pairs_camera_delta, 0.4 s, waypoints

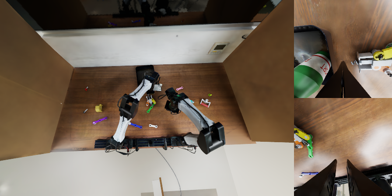R 180 91 820, 1 36 93, 93 35 -15, 23. L 24 -65 948, 0 20 98, 10 97 -20, 0. Camera 910, -1 -37 -93

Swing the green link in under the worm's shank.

R: position x=+0 y=+0 z=+0 grip=-1 | L: position x=-15 y=+19 z=+13 rotation rx=-0.5 ry=-4.4 rz=-10.9
